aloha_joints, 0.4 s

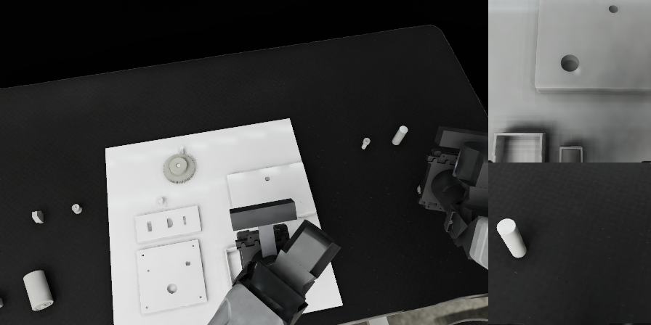R joints -22 100 48 10 0 0, 385 -407 25, 68 -28 -67, -38 -92 0, 13. L joints -53 115 80 -30 -27 -46, 301 -70 34, 58 -2 -81, -3 -100 0, 28. Camera 145 -1 763, 44 -10 -89, -22 -98 0
[-0.932, 2.011, 1.393, -0.532, -0.476, -0.796, 0.37, -0.386, 1.741, 0.835, 0.174, 0.007, 0.005, 0.17]

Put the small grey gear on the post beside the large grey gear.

[-0.901, 1.796, 1.310, -0.514, -0.469, -0.780, 0.38, -0.386, 1.741, 0.835, 0.173, 0.007, 0.005, 0.00]
